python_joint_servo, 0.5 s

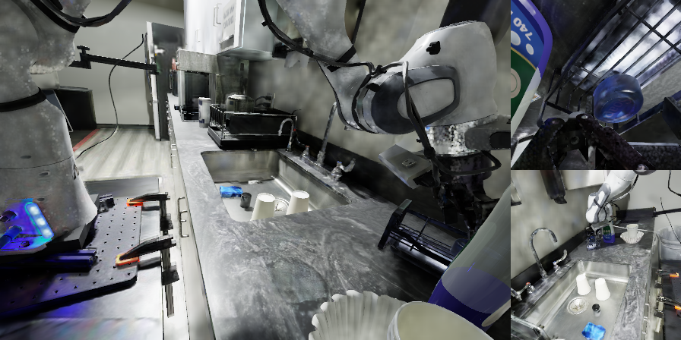R joints -14 42 -15 -93 4 160 10, 706 -368 90, 33 -28 -90, 61 79 -3, 68. Camera 205 -476 299, 42 82 -39, 90 -41 11
arm.servo_j([-0.242, 0.733, -0.260, -1.625, 0.070, 2.793, 0.173])
arm.gripper.move(0.068)

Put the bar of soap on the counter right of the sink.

arm.servo_j([-0.275, 0.790, -0.240, -1.575, 0.075, 2.826, 0.142])
arm.gripper.move(0.067)
